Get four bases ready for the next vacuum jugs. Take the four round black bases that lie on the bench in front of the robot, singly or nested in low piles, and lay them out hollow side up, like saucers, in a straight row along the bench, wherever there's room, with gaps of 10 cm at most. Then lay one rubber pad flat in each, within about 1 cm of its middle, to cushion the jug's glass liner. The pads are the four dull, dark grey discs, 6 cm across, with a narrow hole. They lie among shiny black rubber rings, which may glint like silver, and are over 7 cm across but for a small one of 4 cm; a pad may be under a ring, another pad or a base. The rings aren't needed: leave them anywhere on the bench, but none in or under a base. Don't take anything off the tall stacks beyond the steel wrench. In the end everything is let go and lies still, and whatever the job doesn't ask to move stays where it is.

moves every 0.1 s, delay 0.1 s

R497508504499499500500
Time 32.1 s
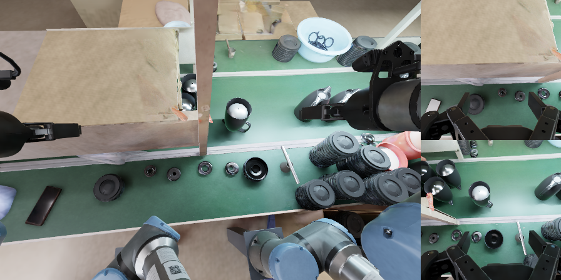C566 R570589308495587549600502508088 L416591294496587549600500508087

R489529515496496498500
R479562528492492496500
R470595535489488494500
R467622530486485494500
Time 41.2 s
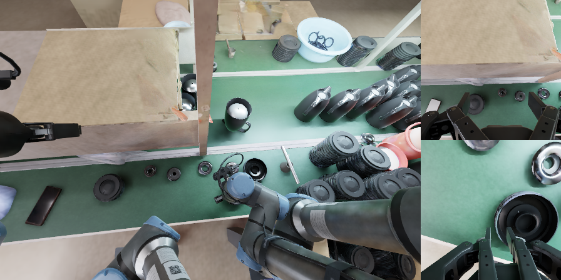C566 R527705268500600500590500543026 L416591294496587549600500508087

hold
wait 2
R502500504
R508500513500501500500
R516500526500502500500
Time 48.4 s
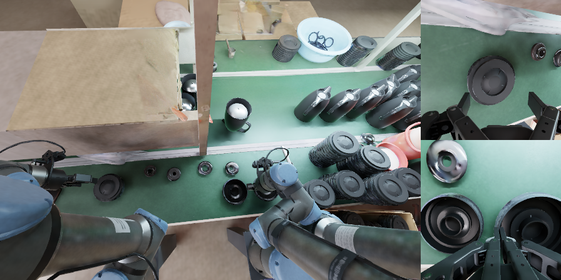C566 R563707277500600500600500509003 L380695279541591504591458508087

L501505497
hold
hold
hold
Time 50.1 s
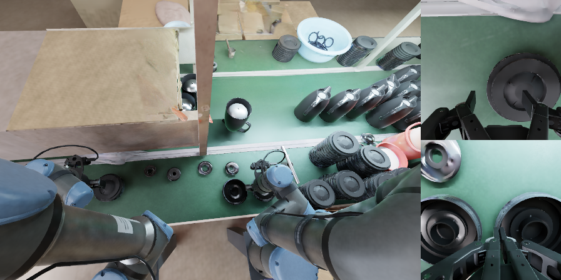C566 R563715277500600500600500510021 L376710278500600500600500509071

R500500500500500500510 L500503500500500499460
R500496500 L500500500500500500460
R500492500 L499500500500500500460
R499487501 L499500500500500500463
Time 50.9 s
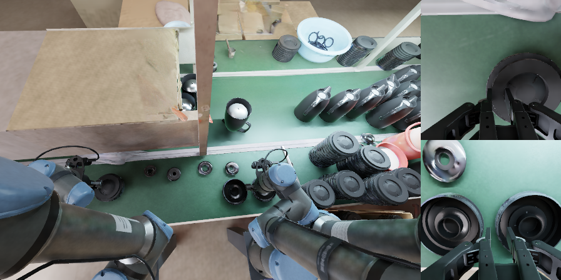C566 R562707277496600499599504509026 L376710278500600500600500509022

R494484501500500508500
R495484500500500508500 L500496500
R495485500500500508500 L500492500
R495485500500500508500 L501487500500500498490
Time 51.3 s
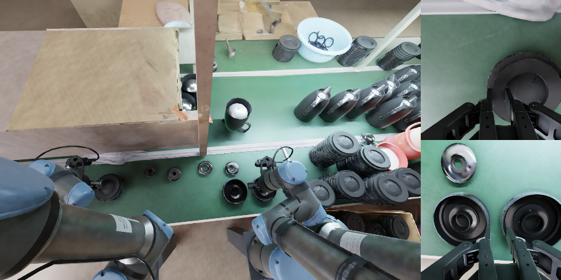C566 R561702276487599499599513509026 L376709278500600500600500509022

R494485501500500508500 L501485501501500496490
R494484501500499508500 L502484501501500489490
R494484500500499508500 L504484501501500484490
R494484500500500508500 L505485501501500480490
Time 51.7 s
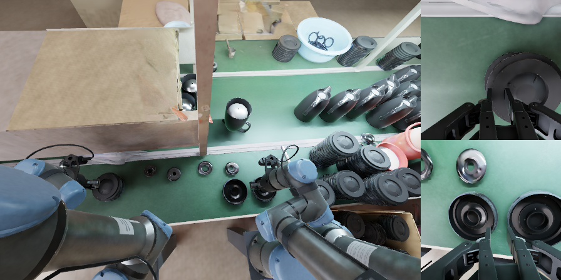C566 R559697276477597498597523510026 L378704278512599500599488509022

R494484500499500507500 L506486501502500479490
R494484501499500508500 L506486501502500478490
R495484501500500508500 L507486501502500478490
R495484501500500508500 L507487501501500478490
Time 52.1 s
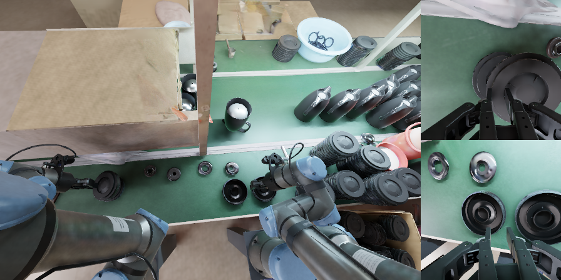C566 R556691276467594497594533509026 L380698278539592503592461508022

R495484500500500507500 L506487501501499478490
R495486500500499507500 L505488500501499480490
R496488500500500506500 L505489500501500482490
R497492501500500504500 L503494500501500490490
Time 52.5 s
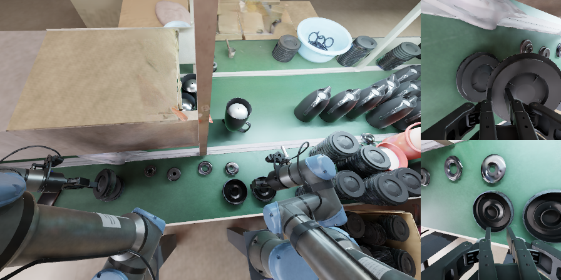C566 R555686276459591496591541509026 L383694278561579506579439508022

R499496501 L501498501501500496490
hold
hold
hold
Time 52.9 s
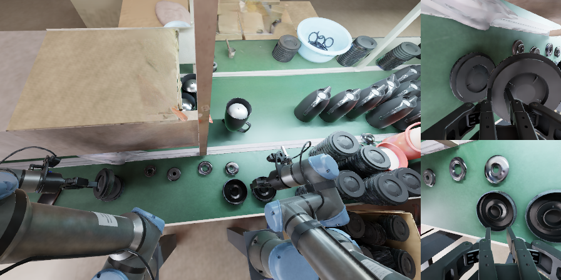C566 R555686276458591496590542508026 L383693279564577506576436507022

hold
R489494508501499503500
R459478524504497509500
R416455540507493519500
R377432541508488528500
R413451524504491521500
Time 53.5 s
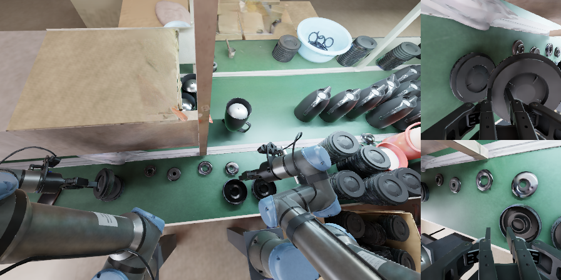C566 R529672287440580498579559519026 L383693279564577506576436507022

R404443508502488523500
R394432491499483526500
R407441489499485522500
R424447476497484519500
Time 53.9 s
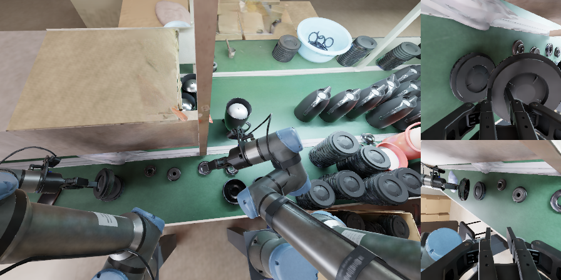C566 R492648285420558484552580531026 L383693279564577506576436507022

R438453470496485516500
R438453467496484516500
R474480483498493507500
R494496495
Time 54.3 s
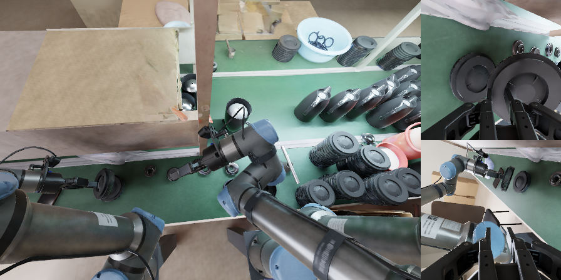C566 R474635275415544469533588534026 L383693279564577506576436507022

hold
hold
hold
L517505497498499494490
L564513490495497478490
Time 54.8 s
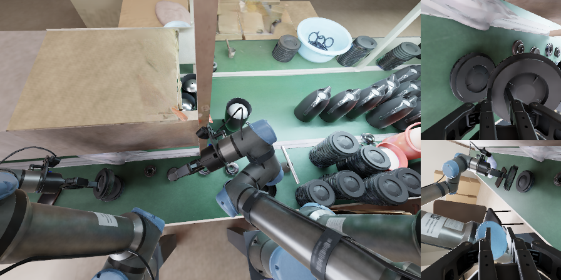C566 R474635275415544469533588534026 L387694278567574506573432509022

L626514479489493456490
L601508484491495465490
L618488480486492457490
L633461479480488447490
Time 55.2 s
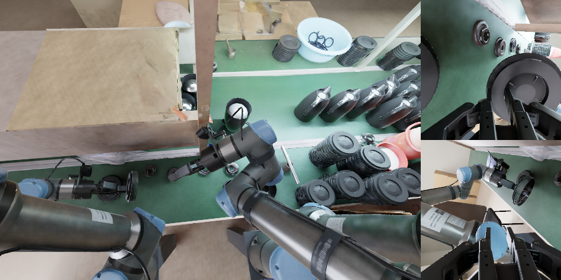C566 R474635275415544469533588534026 L420696274591542506540410519022

L615463481481489453490
L593446487479489456490
L578434492475490456490
L585417494469488448490
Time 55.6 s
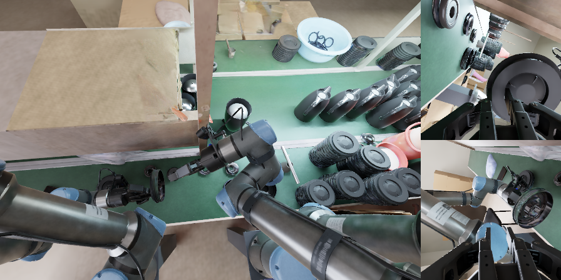C566 R475635275415544469533588534026 L463676269596479520472415545022

L544444501478493467490
L518474501490497485490
L504494500498500496490
hold
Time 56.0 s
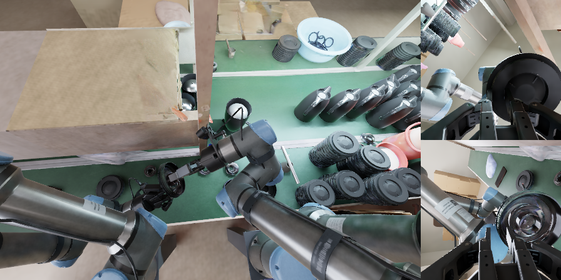C566 R475635275415544469533588534026 L475662270584456531446436555022

hold
hold
hold
R497503500
R494505499
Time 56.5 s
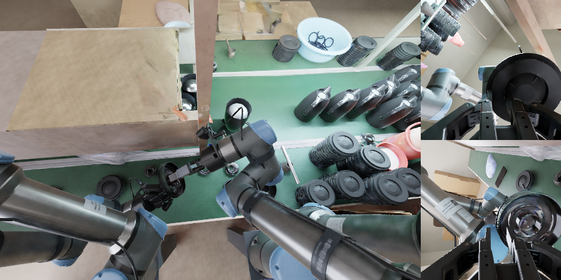C566 R474635275415544469533588534026 L475662270584456531446436556022

R490509498
R489510497
R488510497
R488508497
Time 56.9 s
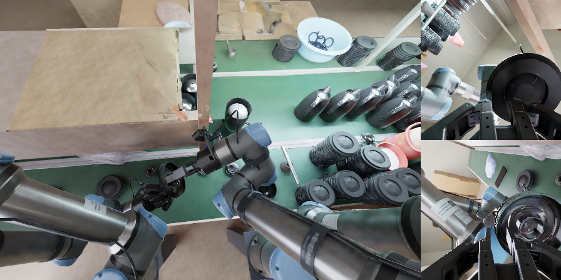C566 R471638274415544469533588534026 L475662270584456531446436556022

R492505498
R493505498
R493504498
R494504498
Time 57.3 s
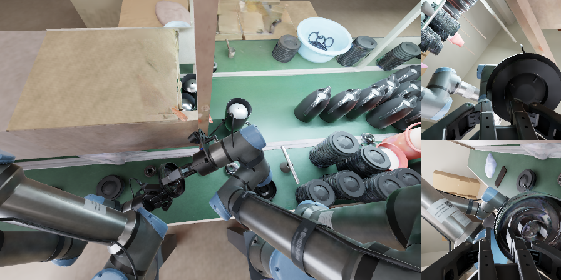C566 R468640273415544469533588534026 L475662270584456531446436556022

R498502499
R500501501500500500474
R500500501500500500474
R500500501500500500476
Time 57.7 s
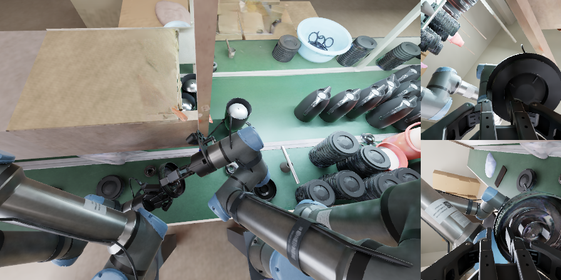C566 R467640273416544469533588534006 L475662270584456531447436556022

R500500500500500500492
hold
hold
L500500500499500500540
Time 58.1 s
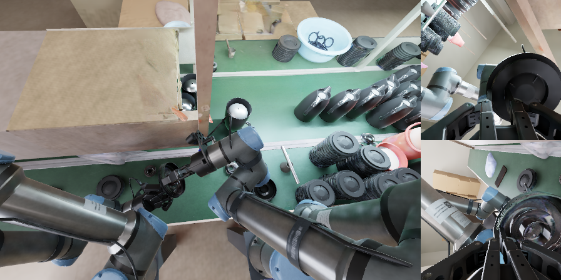C566 R467640272415544469533588534003 L475662270584456531447436556022

L500500500499500500540
L500500500500500500540
L500501500501500501539
R503498501 L500501500500500500526
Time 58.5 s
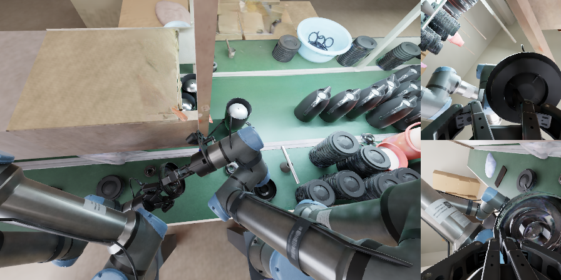C566 R467640273416544469533588534003 L475662270584456531446437556059

R506496502 L500501500500500500512
R506495502
R505495502 L499499500
R505495502 L497497499
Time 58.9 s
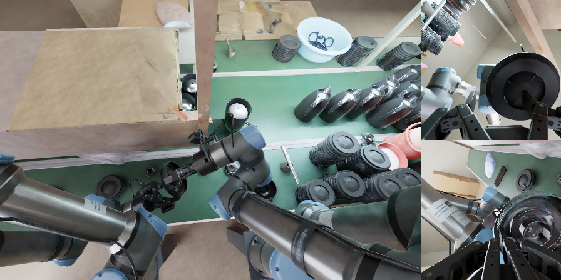C566 R469639273416544469534588534003 L475662270584456531446437556072

R506494503 L496497499
R505494502 L497497499
R503495502 L498498499
R506494502 L496495499
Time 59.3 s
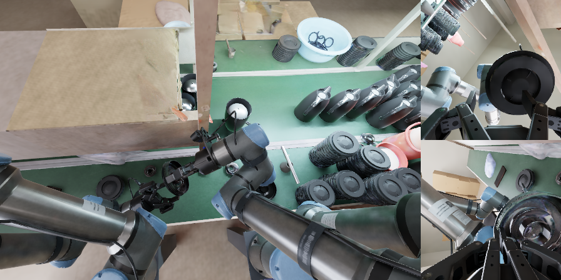C566 R471638274416544469534588534003 L473661269584456531447437556072

R509492504 L493492498
R511490504 L492491497
R510490504 L492493497
R506494502 L496496499
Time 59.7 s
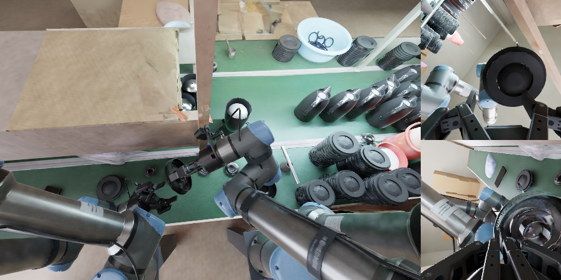C566 R474635275416544469534588534003 L471658268584456531447437556072

R502497501 L498498500
hold
hold
hold
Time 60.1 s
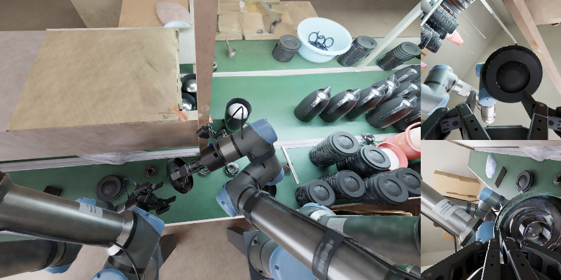C566 R475635275416544469533588534003 L470658268585456531447436556072

L496509499502501505500
L484530498509503516500
L462560498518507532500
L432583502526511547500
L398591510529514557500
